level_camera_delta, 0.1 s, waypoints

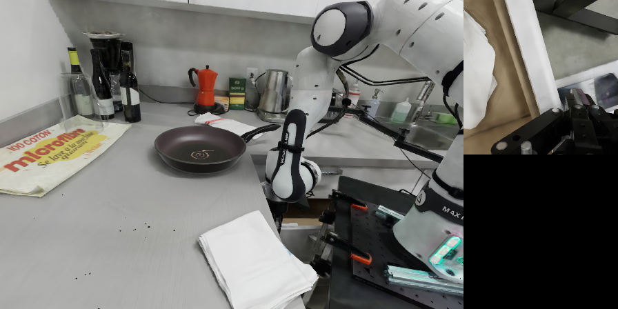R 223 638 605, 11 97 -19, -19 -17 -97, 0. Camera 805, 4 45 89, 100 -9 0

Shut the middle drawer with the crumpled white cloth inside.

R502497565531497499500
